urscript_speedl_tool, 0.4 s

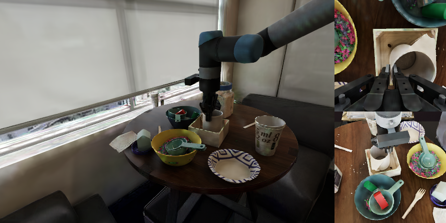R 145 283 608, 1 100 1, 57 -1 82, 5. Camera 393, -3 38 92, 100 7 0

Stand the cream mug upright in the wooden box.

speedl(in_tool([0.000, 0.002, -0.047, 0.00, 0.00, -0.01]), a=5)
rq_move(183)
